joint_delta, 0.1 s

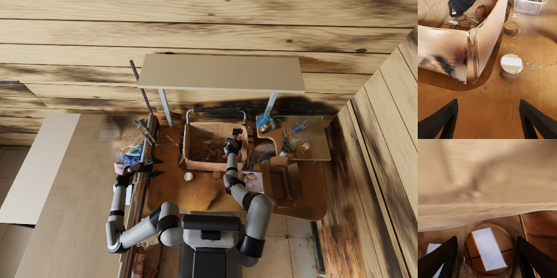R joints -19 -25 24 -50 -24 25 6, 633 -141 28, 68 -13 -72, -17 -99 2, 59. L joints 38 65 44 -119 38 2 -80, 356 294 200, 23 -84 -50, -96 -27 0, 62. Camera -96 -1 1373, 48 3 -88, 4 -100 -1

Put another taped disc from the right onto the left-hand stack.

R500500500500500500500486 L500500500500500500500501
